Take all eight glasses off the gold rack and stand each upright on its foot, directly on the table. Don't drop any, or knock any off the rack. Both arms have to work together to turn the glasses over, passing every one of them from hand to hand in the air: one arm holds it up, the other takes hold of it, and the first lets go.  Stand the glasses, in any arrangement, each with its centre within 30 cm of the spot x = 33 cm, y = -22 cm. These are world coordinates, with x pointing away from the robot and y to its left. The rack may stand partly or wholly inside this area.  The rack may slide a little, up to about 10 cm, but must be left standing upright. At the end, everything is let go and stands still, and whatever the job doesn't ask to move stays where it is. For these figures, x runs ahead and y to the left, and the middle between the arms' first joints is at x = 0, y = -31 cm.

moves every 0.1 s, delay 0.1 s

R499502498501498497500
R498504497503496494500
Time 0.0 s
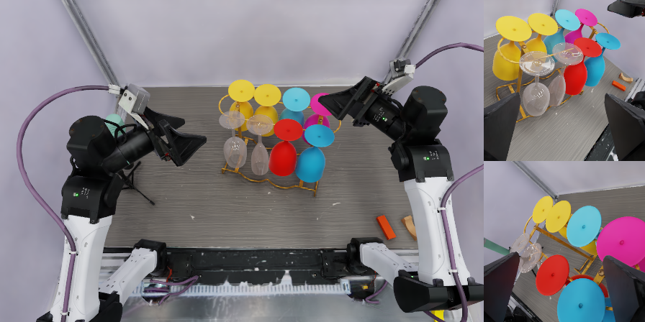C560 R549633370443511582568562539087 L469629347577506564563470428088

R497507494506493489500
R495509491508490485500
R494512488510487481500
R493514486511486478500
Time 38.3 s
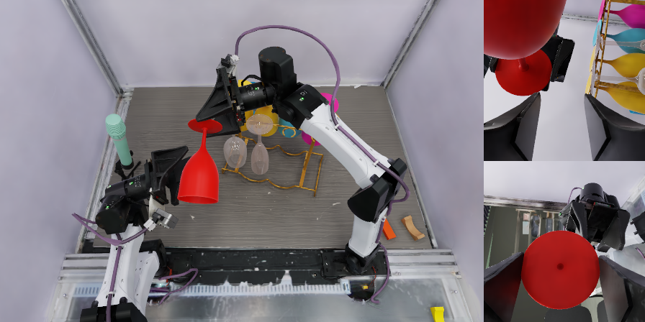C560 R472629349403508476505599515076 L466643337595479524520598506046

R495491501493498501490 L498469509505498494500
R496491501494498501490 L498471511503498493500
R498492500496499501490 L497477514501498493500
R498493500496499501490 L496479517500498492500
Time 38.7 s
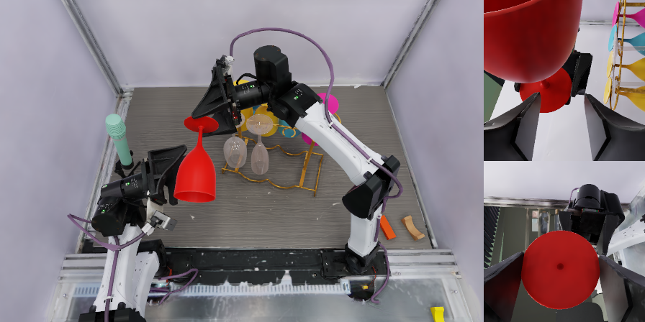C560 R470628349404507474505599509076 L467636334595478521519597515046

R498493500497500501490 L496481519499498492500
R498493501 L497480521499498492500
R498494501497500501490 L497480522498499491500
R498494502 L496480522499498491500
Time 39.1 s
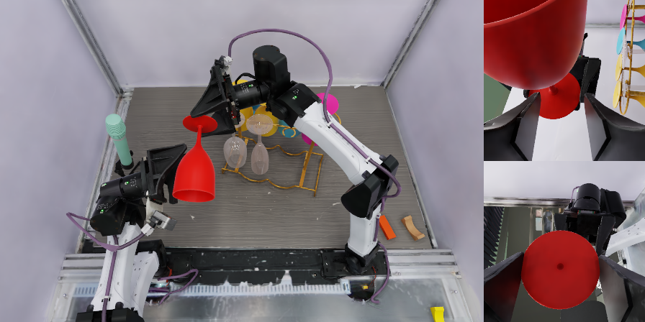C560 R470628349404506473505600507076 L468633333595476519520596519046

R497495502 L496481523498498491500
R498495502498500500490 L496483522497498492500
R498495501 L495485521497497493500
R500495500 L495488521496497493500
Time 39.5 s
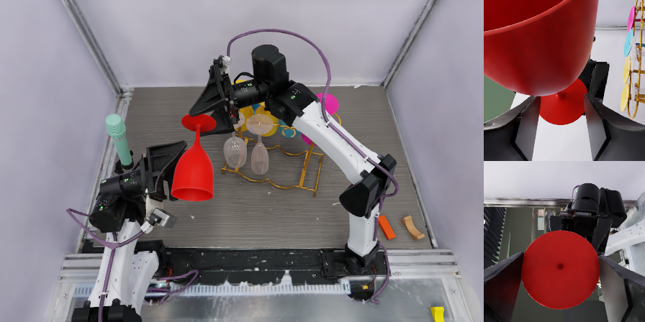C560 R469627350404506473504600507076 L468631333595475517521596520046

R500497500 L495490522495497493500
R500498500 L495490522495497493500
R500498500 L495490521495497493500
L495492520495497493500
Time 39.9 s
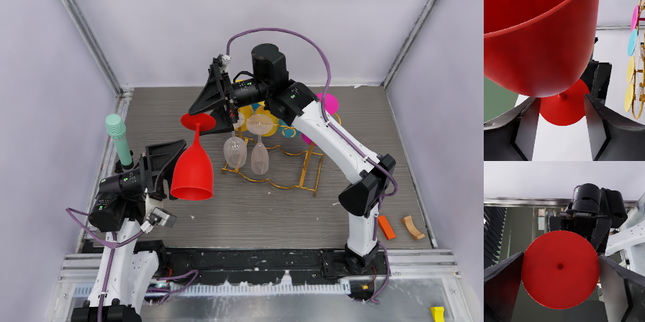C560 R469626350404505473504600506076 L468630335595473518523595521046

L496496516495498495500
L497498509497499497500
L499498502
L500498498
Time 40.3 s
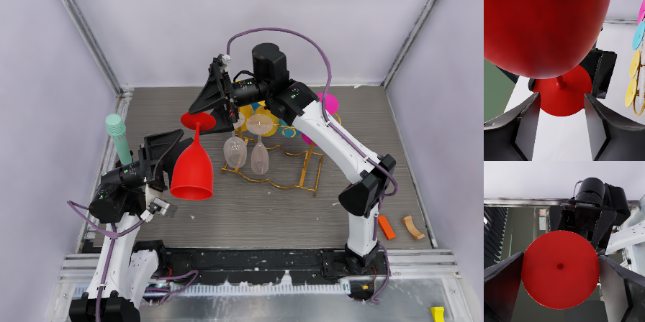C560 R469626350404505473504600505076 L467629340593470521527595517046

L500499497
L500499496
L500500497
L500500498
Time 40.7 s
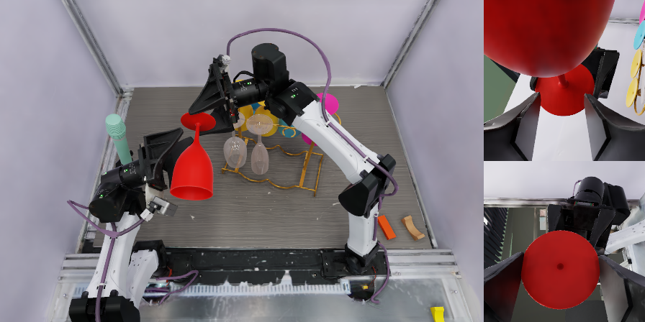C560 R469626350404506473504600505076 L467628339593469521527595517046

L501501498
L501501498
hold
hold
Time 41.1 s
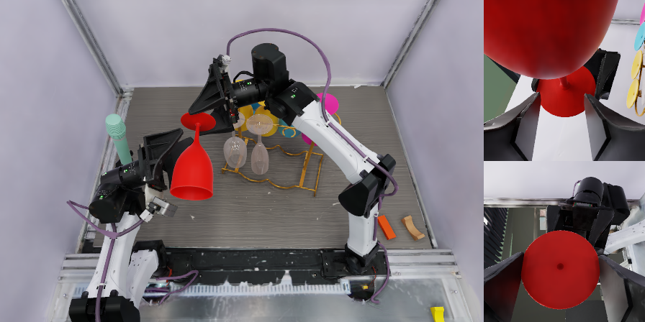C560 R469626350404506473504600505076 L467628339593469521527595518046

hold
hold
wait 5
L507499501499504500500
L512497502498507500500
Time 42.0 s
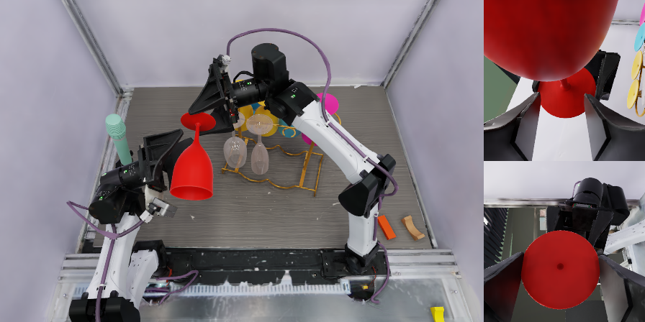C560 R469626350404506473504600505076 L467628338593470520527595518046

L515496504498509500500
L514497507497508500500
L511500508497507500500
L510499505498506500500
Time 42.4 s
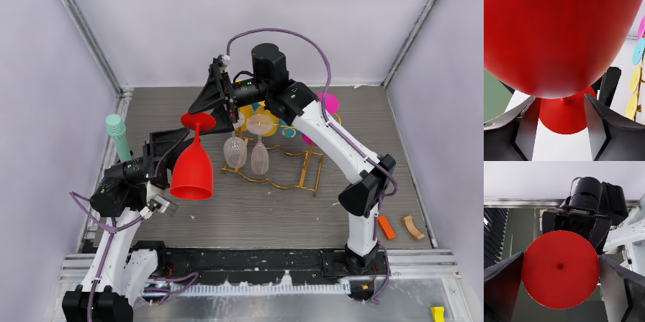C560 R469626350404506473504600505076 L471627339595470512529595512046

L510498503499506500500
L508497501500505500500
L508497500500504500500
L508498501500504500500
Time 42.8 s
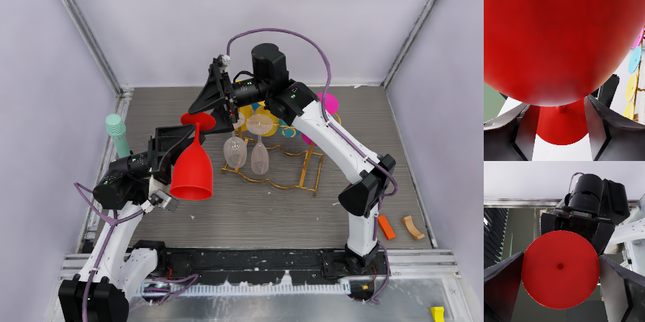C560 R469626350404506473504600505076 L474627340595470508529595509046

L506498500500503500500
L504500502
L502501503
L502501502
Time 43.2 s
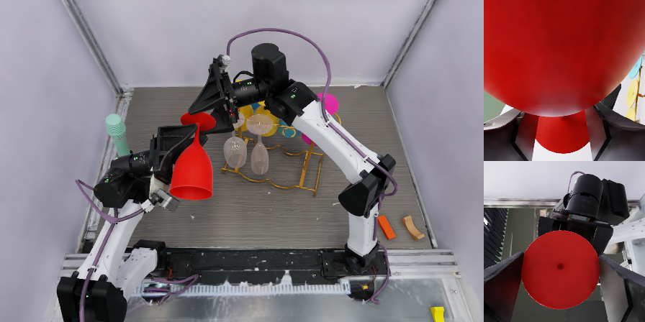C560 R469626350404506473504600505076 L475626339595470506529595509046

L502501502
L502501502
L501501502
L500500502
L500500502
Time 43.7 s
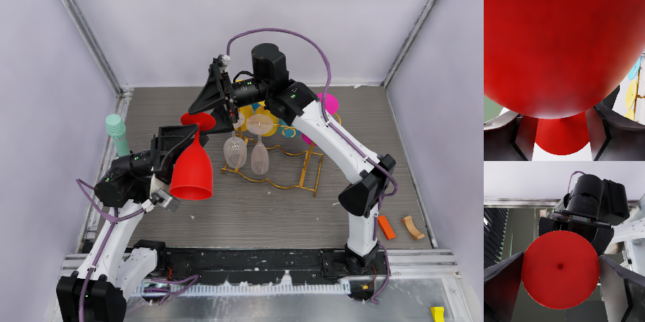C560 R469626350404506473504600505076 L475626340595470506529595508046

hold
hold
hold
hold
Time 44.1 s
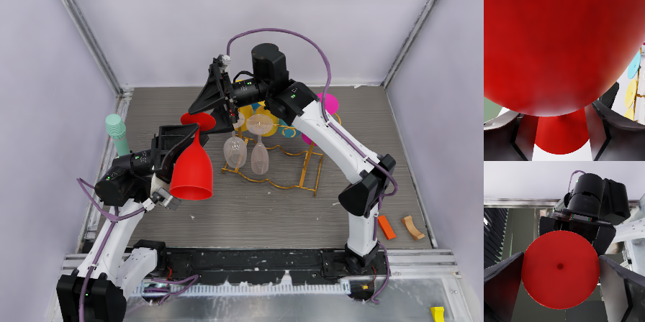C560 R469626350404506473504600505076 L475626340595471506529595509046

L500499499500500500460
L500499499500500500460
L500499500500500500468
L500501500499501500491
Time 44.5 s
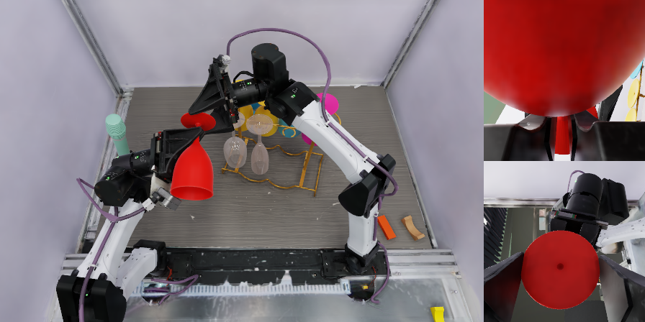C560 R469627350404506473504600505076 L475626340595470506529595509010

L500501500499501500492
L500501500499501500492
R500499500500500501514
R500499500500500501512
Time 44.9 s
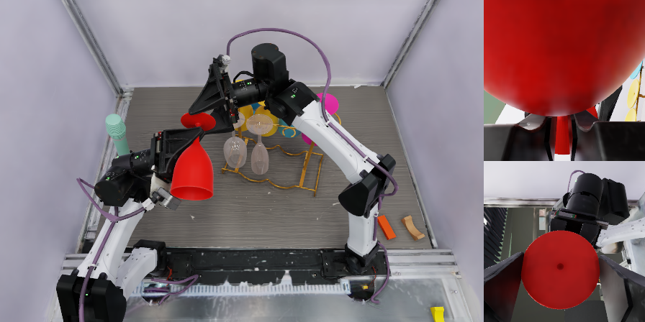C560 R469627350404506473504600505076 L475626340595470506530595509010

R500499500500500501512
hold
hold
hold
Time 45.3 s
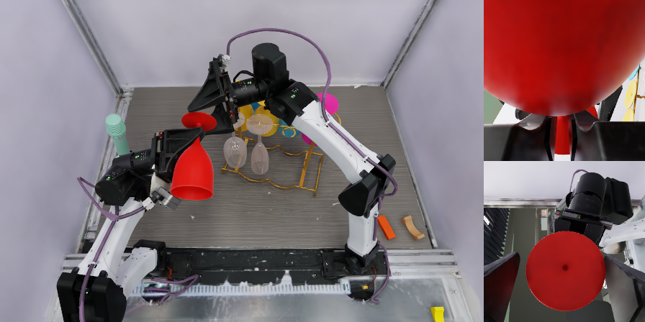C560 R469626350404505473504600504086 L475626340595470505529595508010

hold
R505500508501502500500 L500500498
R508499517501504500500 L500500496
R515498522501506500500 L496504494497498498492
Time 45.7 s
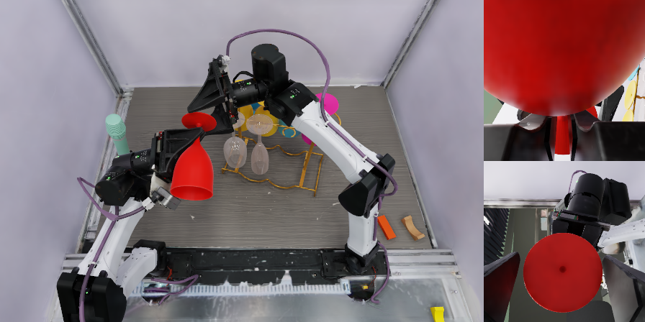C560 R469627350404505473504600504086 L475626340595470505529595507010

R521497526501508500500 L492508495492497496492
R525497526503509500500 L486518500484495494492
R526498522505508500500 L482528509477494491492
R525495514509507501500 L480536522473492490492
